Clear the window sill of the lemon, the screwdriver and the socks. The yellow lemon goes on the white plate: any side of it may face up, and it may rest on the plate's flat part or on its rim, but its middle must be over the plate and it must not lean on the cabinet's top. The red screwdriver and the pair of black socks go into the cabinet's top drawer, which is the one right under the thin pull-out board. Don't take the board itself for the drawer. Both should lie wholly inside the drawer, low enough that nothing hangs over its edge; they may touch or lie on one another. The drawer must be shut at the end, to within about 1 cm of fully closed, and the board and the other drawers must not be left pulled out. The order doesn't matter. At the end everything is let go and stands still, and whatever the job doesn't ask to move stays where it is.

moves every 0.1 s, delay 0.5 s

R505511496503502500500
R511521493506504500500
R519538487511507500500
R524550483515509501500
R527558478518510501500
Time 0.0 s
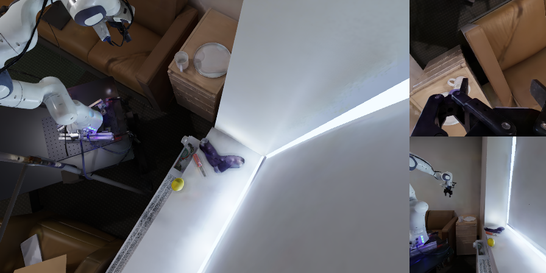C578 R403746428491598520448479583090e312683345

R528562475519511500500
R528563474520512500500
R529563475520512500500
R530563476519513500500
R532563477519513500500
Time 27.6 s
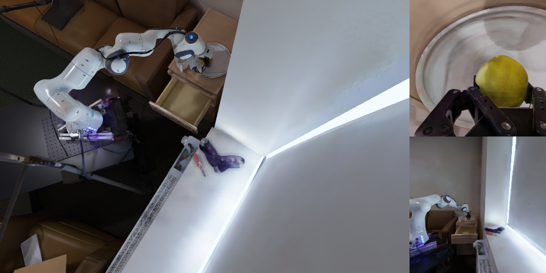C578 R506860458526595517466493594060e385762403

R499499500500500500530
R499499500500500500522
R498500500500500500510
R498500500
hold
hold
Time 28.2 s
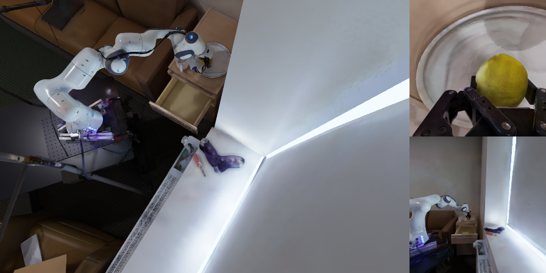C578 R506860457526595516466493594074e385762403

hold
hold
hold
hold
R495487496
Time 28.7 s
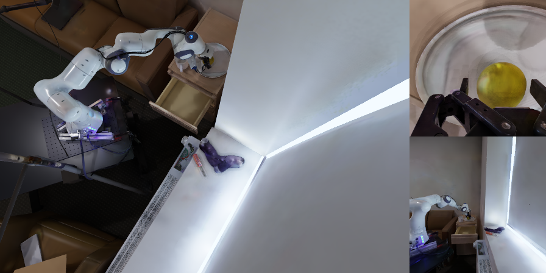C578 R506860458526595516466493594090e385761403

R491474494
R485453489
R478437485
R467433471500502502500
R458436458500504503500
R451453441500509504500
R447469430500512505500
R446484423500513505500
R448491422500514504500e470440479
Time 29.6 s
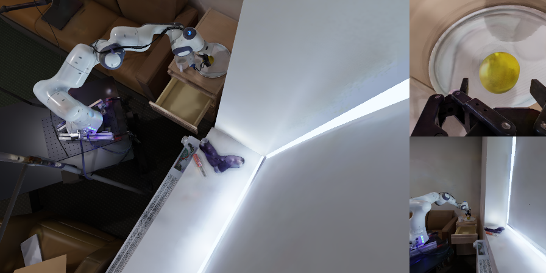C578 R504848455528595515468494595090e381750405

R450492423501515504500e473446475
R452491425501515503500
R454487426501515503500
R456485428501515503500
R459484429501515502500
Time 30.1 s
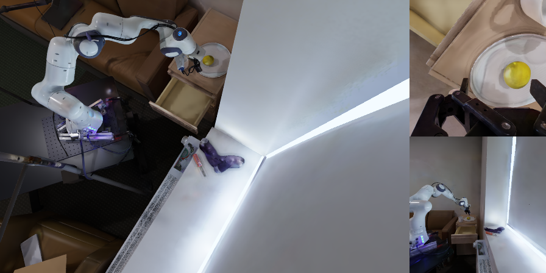C578 R490832433525596510483494598090e369724404

R462484429501515502500
R467484427501515502500
R471484427501515502500
R478484426501515501500
R483484426501516501500e494477463
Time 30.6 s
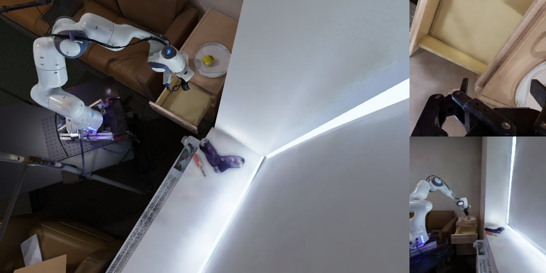C578 R474831403520598505504495600090e361708396

R491484425501516501500e500482465
R497484424501517501500
R505484422501517501500
R510484420501517501500
R520486421501517501500
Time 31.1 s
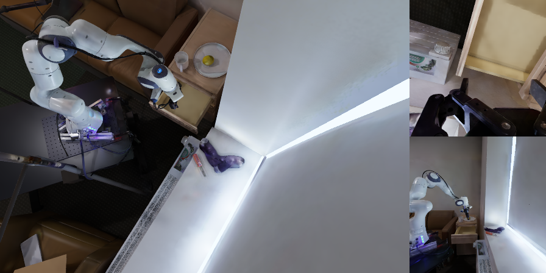C578 R460829372514599499525497597090e357699387

R530486420500517502500
R548487423499513501500
R562491426498509501500
R577497434497504500500e565546485
R586503442497500500500e569554482
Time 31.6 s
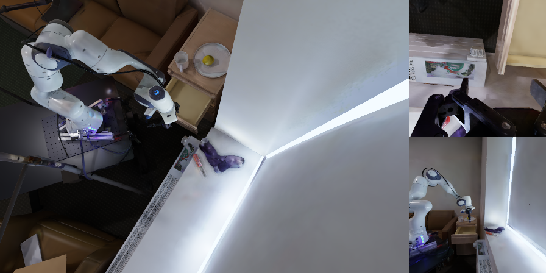C578 R455827339509600497549499587090e361697377

R593507449497498500500
R596509453498497500500
R594510458498496499500
R590511462499496499500
R579511468499497499500
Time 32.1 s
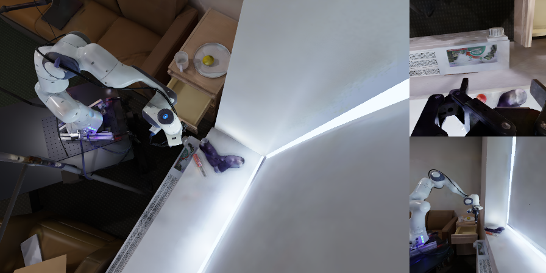C578 R466823315507600497561498579090e372702370

R570510474
R559509480
R552508485
R539507492
R529506497502498499500
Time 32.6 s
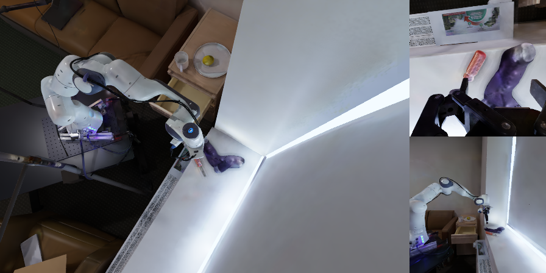C578 R492824298506600495561501580090e391720361

R521505501502498498500
R517504504502498498500
R515504504502499498500
R514504504502499498500
R514503502
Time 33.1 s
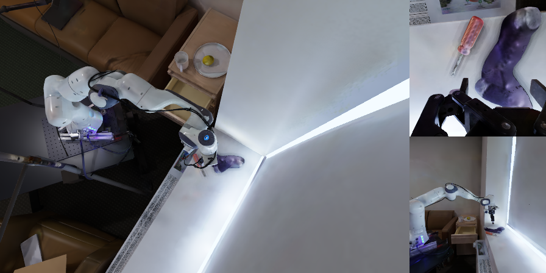C578 R506825290505600493560502580090e400734351

R513500501
R511497502
R507495503
R504495503
R501496502
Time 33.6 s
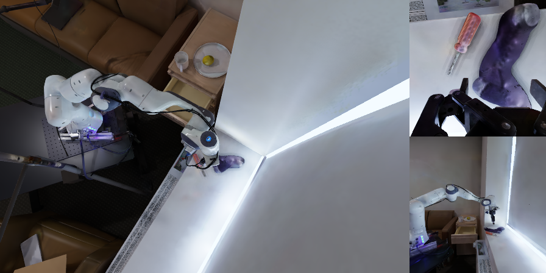C578 R508827290505600495560501580090e401737349

R499498501
R497500500
R497500499
R497500499
R497500499
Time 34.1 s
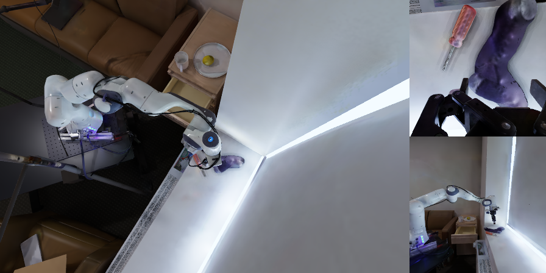C578 R511827291507600495559500581090e402739347

R497500500
R497500500
R497500501
R497500501
R498500501
R498499501
R499498501
R499498501
R500498502
R500498501
hold
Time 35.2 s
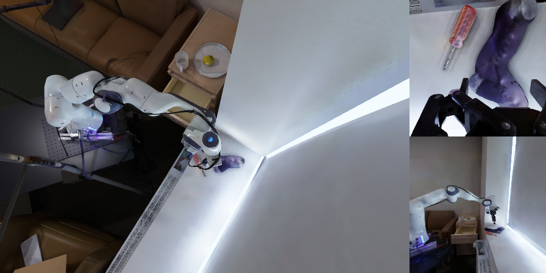C578 R511827290507600495559500580090e402739347

hold
hold
hold
hold
hold
R501509499
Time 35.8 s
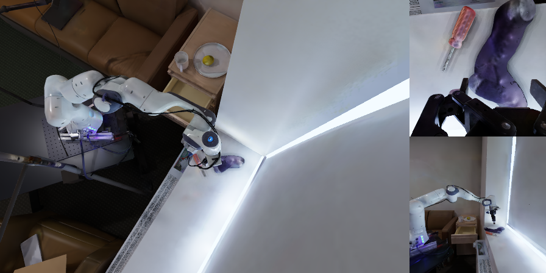C578 R511826291507600495559500580090e401739348

R503517498
R505529498
R508538497
R510544496
R511545495
R512540494
R514535494
R515530495
R516527496
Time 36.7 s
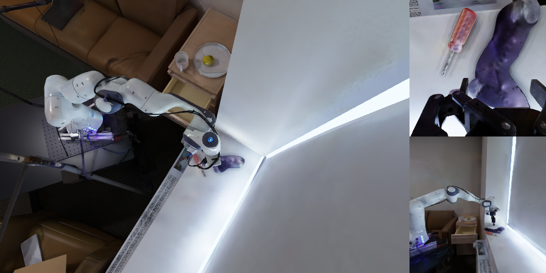C578 R510832291506600495559501580090e402741348

R515525497
R515524497
R514522497
R513521497
R513520498
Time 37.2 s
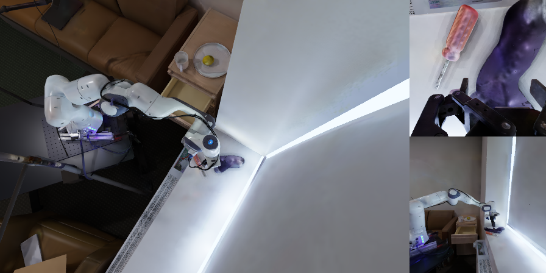C578 R510845290505600494559502580090e404748347

R513520498
R512516498
R512512498
R512509498
R511508499
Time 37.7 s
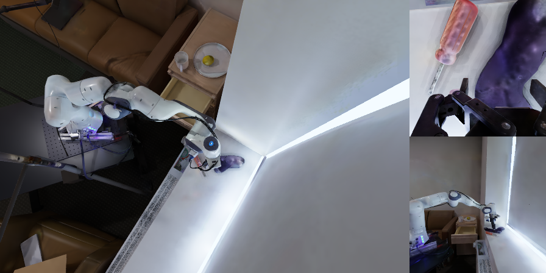C578 R511851290505600494559502581090e404752345

R511508499
R510508499
R510506499
R510503499
R508502500
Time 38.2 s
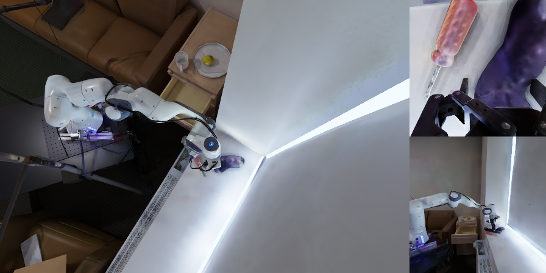C578 R511853290505600494559502581090e405754344

R506501500
R505501501
R505500501
R504500501
R504498501499499500483
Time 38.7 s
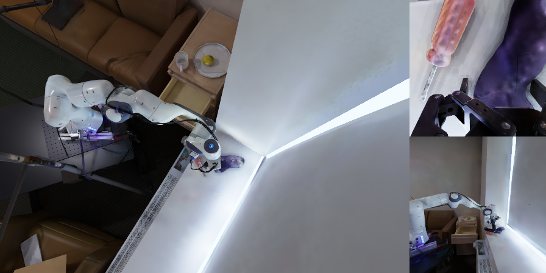C578 R512855289507600496560500580090e405756343

R504496501499499500483
R503494501499499500465
R498496497499499501480
R496497496499499502464
R496497499499499502480
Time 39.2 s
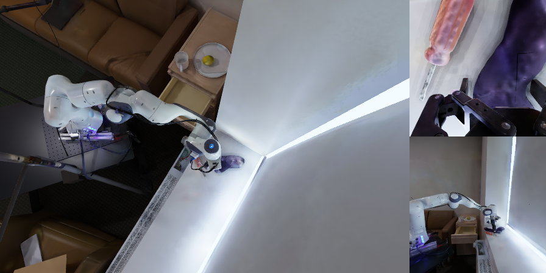C578 R513855289507600496560499580089e405757342

R497498502499498502460
R497498503499498502460
R497498503499498502460
R497498503499498502460
R497498503
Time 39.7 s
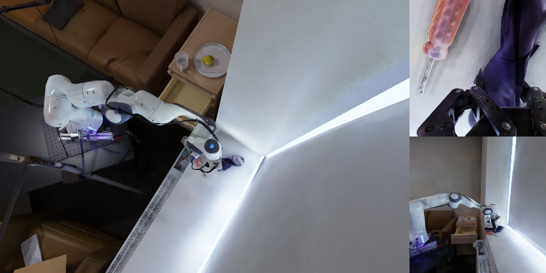C578 R514853289508600496560498580051e405757342

R497498503
R497498503
R497498503
R497498503
R495493503
R494488503
R489476504
R485464504
R478446506499498502490
R473431509500497502490
R468420512500497502490
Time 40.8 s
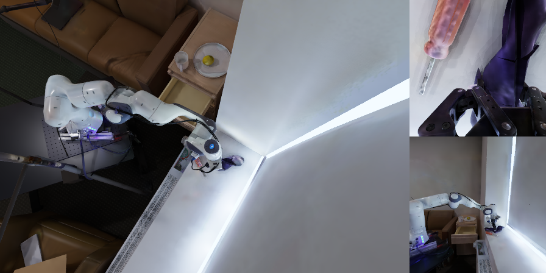C578 R514853289509600496560498580050e405756342

R470437514501497503490
R467438515501496503490
R468446514501496504490
R468448511500496503490
R474460511500496503490
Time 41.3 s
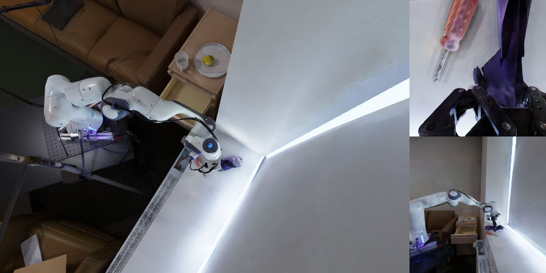C578 R513842287509599494561499579049e404749344

R478473511500496503490
R482484510500496503490
R485490509500496503490
R487491507499496503490
R488489507499495502490
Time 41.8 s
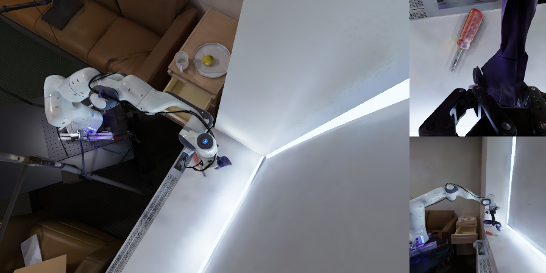C578 R506822288509599495562498579049e399733350

R490488507500496502490e492484504
R492490506
R495493504
R498498502
R501502500
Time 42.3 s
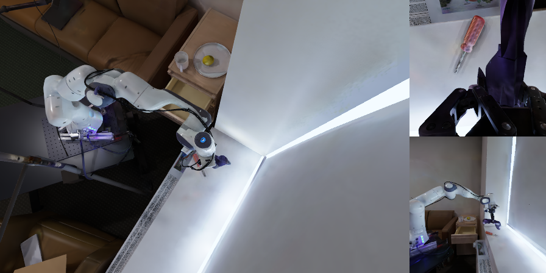C578 R504820289508600495561499579049e398730352

R502504500
R504504499499500499460
R504502497499501499460
R504501496499501499460
R504500495499501499460
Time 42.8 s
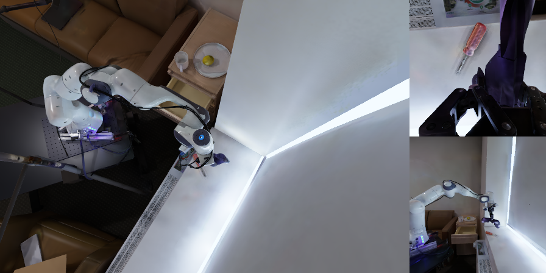C578 R501817291507600495559500581047e396726353

R504500496
R504500498
R504500499
R503500500
R503500500
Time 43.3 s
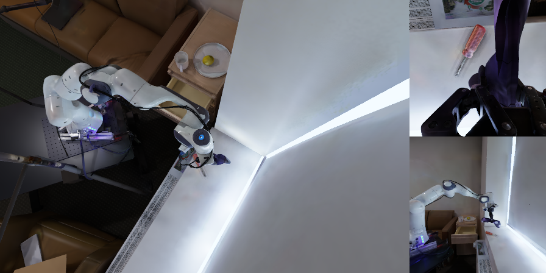C578 R501817291506600496559500581042e396725353

R502500500
R502500499
hold
hold
hold
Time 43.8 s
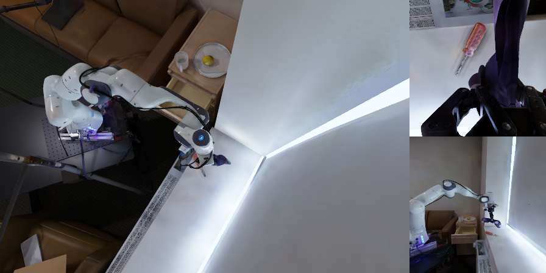C578 R501818291507600495559500581042e396726353

hold
hold
hold
hold
hold
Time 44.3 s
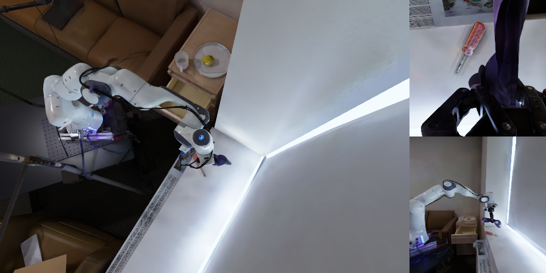C578 R502817291507600495559500581042e396726353

hold
hold
hold
hold
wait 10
R488501510500498500490
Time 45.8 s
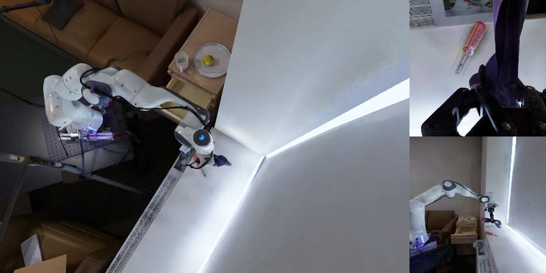C578 R502818290507600495559500581042e396726353

R477503519501497500490
R457505533501495500490
R440505545502492500490
R425505555502490500490
R415506561503489500490
R410507564504489499490
R407508564505488499490e426432508
R410511567505488499490e426437497
R413513570506487499490
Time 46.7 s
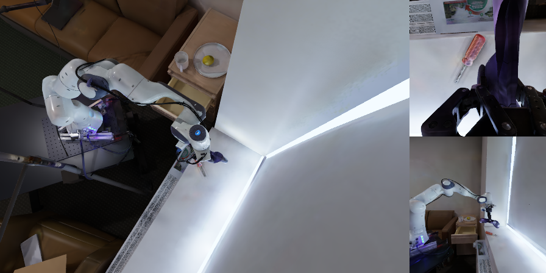C578 R495819297506600494557502582042e392720359

R423516576506488499490
R431519581506488499490
R446524585506488499490
R458528586505488498490
R475533584504489498490
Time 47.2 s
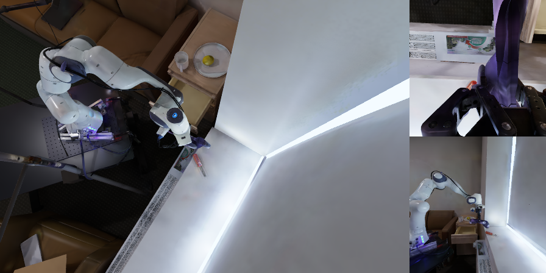C578 R469822317505600495547502588042e374702369

R488536583504490498490
R500539581504491498490
R509542576502491499490
R517549568501490499490
R522554563500490499490
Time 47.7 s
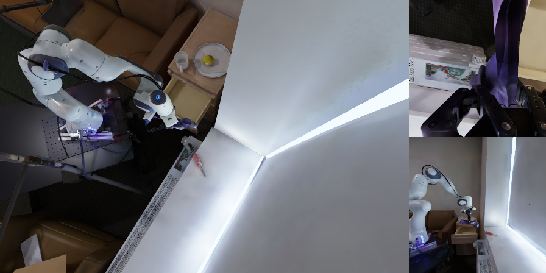C578 R450830345504600500534499594042e359693370

R522562550500491499490
R520568540500493499490e541550528
R516570525500495498490e541550520
R513569516500497498490
R509563507501498498490
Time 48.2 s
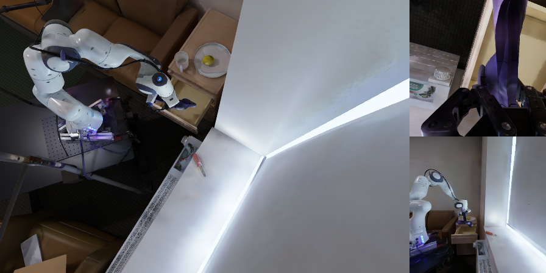C578 R450842378503600506523494597042e363699380

R507558503
R506551501501498498490
R505547501501498498490
R504542501501499497490
R504539501501499497490
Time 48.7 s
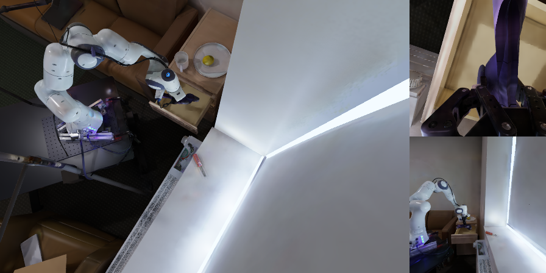C578 R454865392502600505518495598042e375715390

R503536501501499497490
R502533500
R502530500
R502528499
R502526499
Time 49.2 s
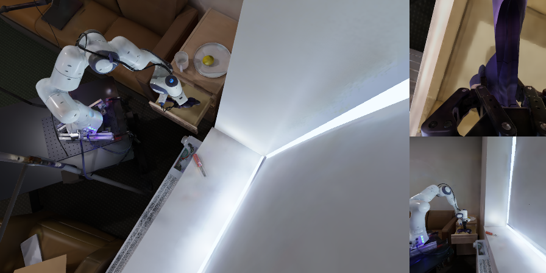C578 R455883393501600505517495598042e384729392

R502525499
R501518499
R501512499
R500506499
R500503499
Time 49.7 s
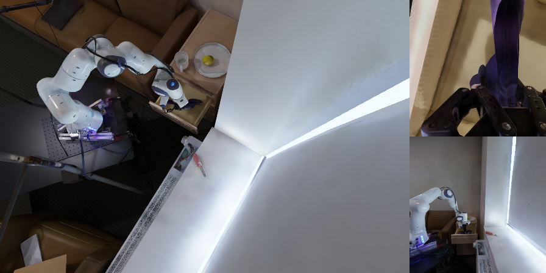C578 R456894393502600505517495598042e388737392

R499502499
R498502499
R497502498
R497502497
R497501497
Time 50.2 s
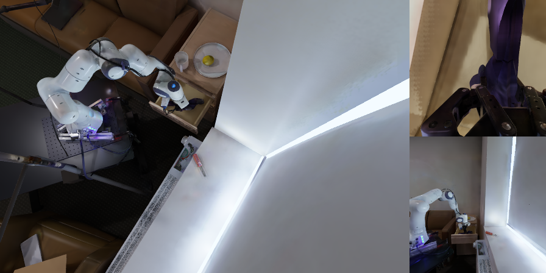C578 R456899393502600505517495598042e390742392

R497499498
R497498499
R497498500
R497498500
R497498500
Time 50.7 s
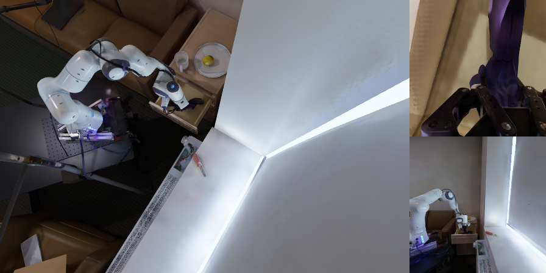C578 R457899393504600506516493598042e390742392

R498498500
R499497500
R499497501
R499497501
R499497501
R499497501
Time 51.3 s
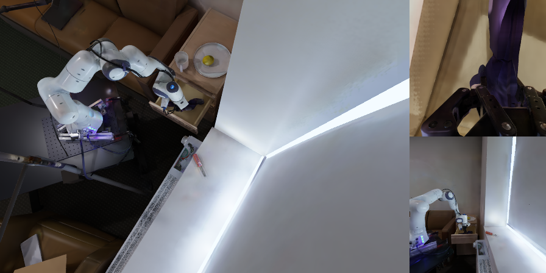C578 R456900393504600506516493598042e390742392

R499498501
hold
hold
hold
hold
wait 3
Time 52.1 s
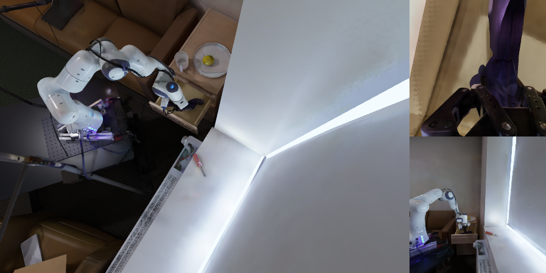C578 R456899393504600506516493598042e390742392

R501500499500500501524
R501500499500500501524
R501500499500500501524
R500500499500500501517
hold
hold
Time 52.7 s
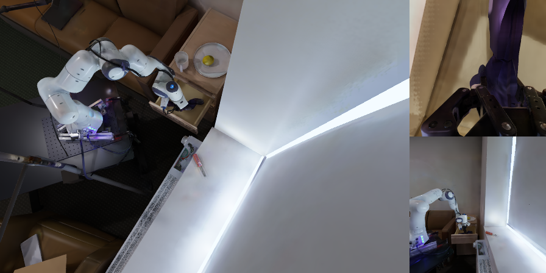C578 R456899393504600506516493598042e390742392

hold
hold
hold
hold
hold
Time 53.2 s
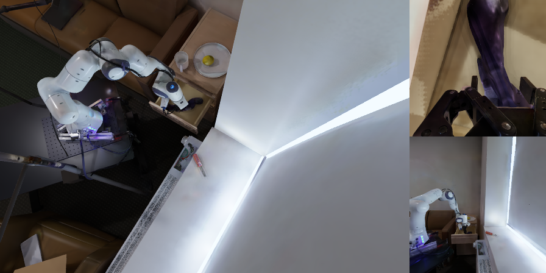C578 R456899393503600506516494598066e390742392

hold
R501486500
R501472499
R499449498
R495430497
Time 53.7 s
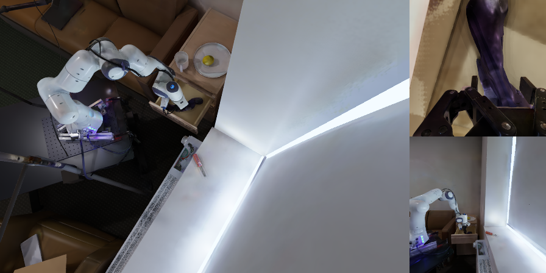C578 R456899393503600506516493599066e390741392

R489416495
R485408493
R482408484
R481411475
R481423458500508501500
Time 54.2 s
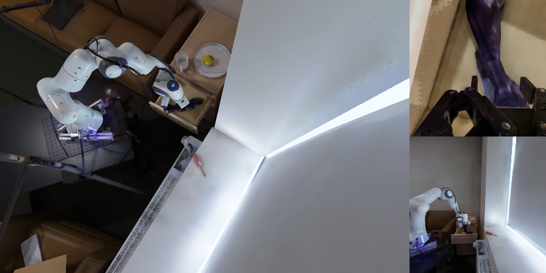C578 R458892393504600506515493599066e387736392

R482432445500515501500
R484448432499519502500
R485459425499521502500
R488467422499521501500e487474463
R491471422499521501500e490479464
